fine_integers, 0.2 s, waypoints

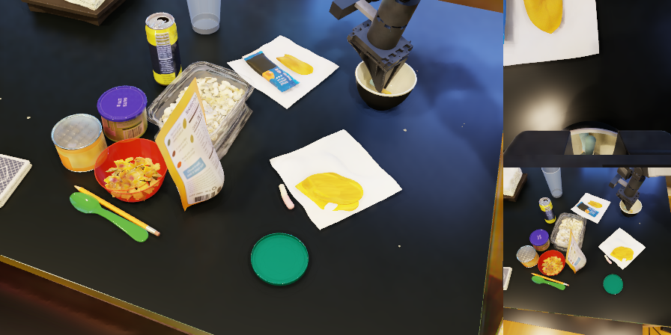R 310 -278 37, 19 -11 -98, -52 -85 0, 8. Camera 316 539 712, 19 -62 -76, -95 -30 0
30959,-27831,3733,29496,-8337,3241,822

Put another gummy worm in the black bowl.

30987,-27849,3736,29461,-8205,3319,2736
